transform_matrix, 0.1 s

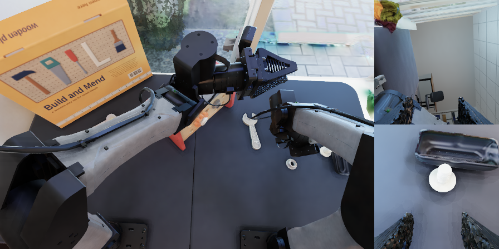R 284 -360 41, -4 -76 -65, -100 0 6, 44. L 345 -168 310, 12 -99 4, -17 2 99, 42. Camera 97 5 614, 39 5 -92, 5 -100 -3
right matrix: 0.045 -0.998 -0.039 0.284 -0.648 0.001 -0.761 -0.360 0.760 0.059 -0.647 0.041; gripper: 0.044
left matrix: 0.979 -0.167 0.119 0.345 0.125 0.024 -0.992 -0.168 0.162 0.986 0.044 0.310; gripper: 0.042

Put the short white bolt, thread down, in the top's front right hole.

right matrix: -0.033 -0.997 -0.067 0.285 -0.578 0.073 -0.812 -0.373 0.815 0.012 -0.579 0.060; gripper: 0.045
left matrix: 0.985 -0.135 0.111 0.346 0.122 0.077 -0.990 -0.175 0.125 0.988 0.092 0.325
